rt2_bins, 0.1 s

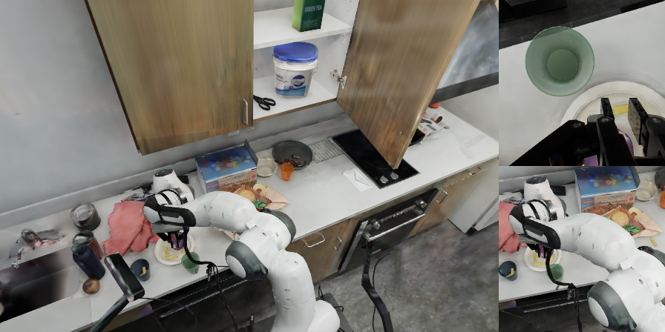R 524 298 144, -26 10 -96, 23 97 4, 20. Camera -202 247 1251, 66 -26 -70, -36 -93 0

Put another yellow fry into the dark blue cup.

0 129 116 129 128 126 131 195
